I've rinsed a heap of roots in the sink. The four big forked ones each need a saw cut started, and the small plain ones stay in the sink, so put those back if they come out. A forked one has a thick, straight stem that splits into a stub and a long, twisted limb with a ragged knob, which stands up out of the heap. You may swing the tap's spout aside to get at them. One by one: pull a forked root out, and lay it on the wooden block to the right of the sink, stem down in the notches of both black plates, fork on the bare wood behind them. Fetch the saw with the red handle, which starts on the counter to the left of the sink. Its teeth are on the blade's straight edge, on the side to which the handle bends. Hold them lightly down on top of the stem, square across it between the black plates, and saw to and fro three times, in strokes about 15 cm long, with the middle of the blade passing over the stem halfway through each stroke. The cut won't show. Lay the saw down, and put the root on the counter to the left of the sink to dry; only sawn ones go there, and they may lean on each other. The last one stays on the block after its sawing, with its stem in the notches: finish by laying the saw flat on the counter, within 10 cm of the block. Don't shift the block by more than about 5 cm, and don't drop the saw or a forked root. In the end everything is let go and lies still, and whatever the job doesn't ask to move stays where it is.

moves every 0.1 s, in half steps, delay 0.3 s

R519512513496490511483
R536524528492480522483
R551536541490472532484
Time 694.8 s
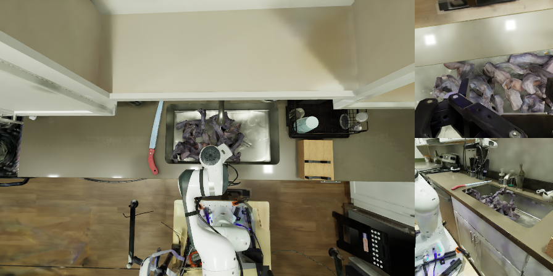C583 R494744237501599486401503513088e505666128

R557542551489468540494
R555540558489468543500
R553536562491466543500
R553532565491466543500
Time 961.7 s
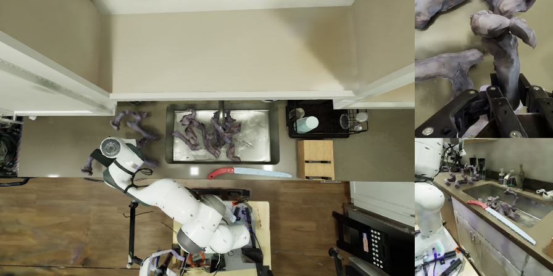C583 R363750262460591506430465562026e484680186

R484516487
R487514487
R491512489
R495510491
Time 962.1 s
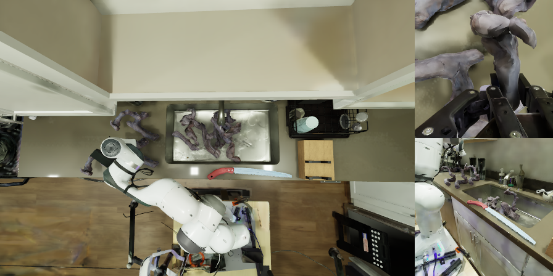C583 R362751262460591507430465562026e484680186

R499508493
R502508493
R503508495
R503508495
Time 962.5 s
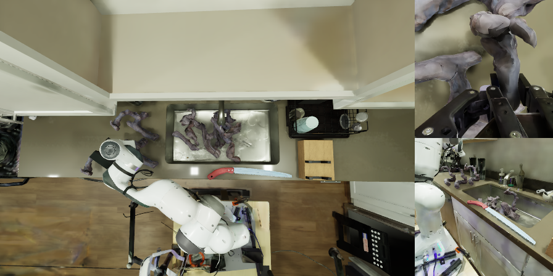C583 R360751261459591508430463561026e483680185

R503508495
R503508495
R503508495497498500540
R503508495497498500540
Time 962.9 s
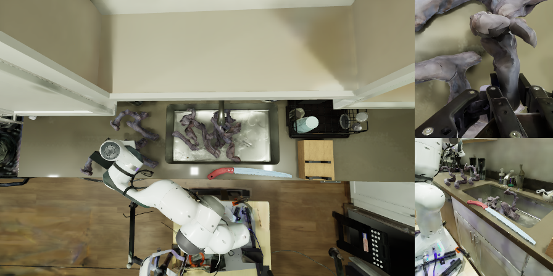C583 R360751261459591508430463561026e483680185

R503508495497498500540
R501500502500498500536
R499490506501500502527
R499488508501500502518
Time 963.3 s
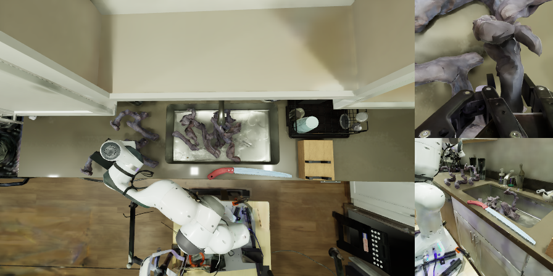C583 R361753260460591507429464561039e483680185

R501488507501500502509
R499490506
R499492506
R498494504
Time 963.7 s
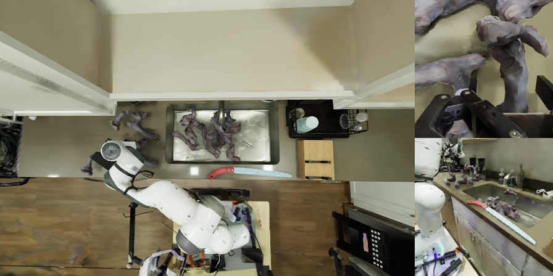C583 R361753259460591507429464561070e483680185

R500496503
hold
hold
hold
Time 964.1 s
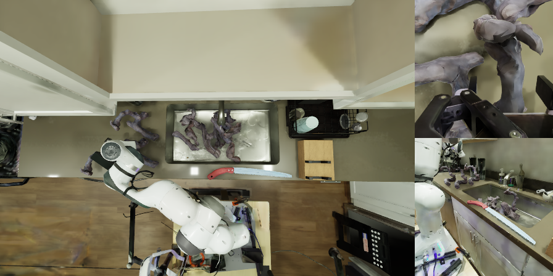C583 R361752260459591508430463561071e483680185

R520458496
R539414491
R576394492500502500500
R605392489501504502500
R618432489503508500500
